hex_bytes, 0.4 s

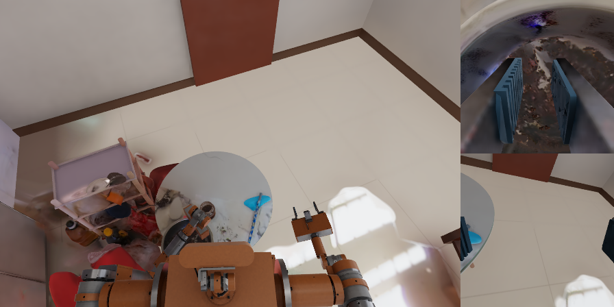R 328 1212 481, -5 35 93, 95 -29 16, 88. L -202 1369 437, -6 100 5, 59 7 -81, 19. Camera 1470, -2 83 55, 100 2 0

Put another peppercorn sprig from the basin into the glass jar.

8008008008008008000006C58F790086482830ECA0
